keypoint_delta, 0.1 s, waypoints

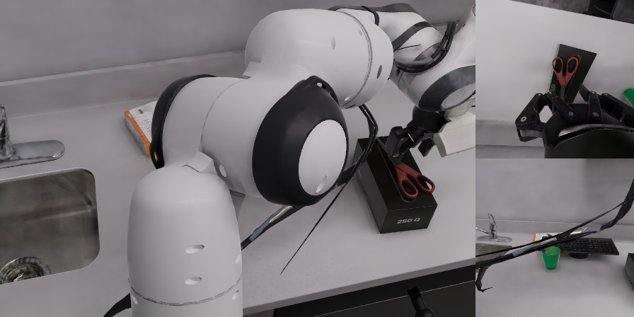R 344 743 721, -8 98 15, -93 -2 -37, 59. Camera 874, 1 72 69, 100 -1 0

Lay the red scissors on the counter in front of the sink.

R501538504507498504499501500
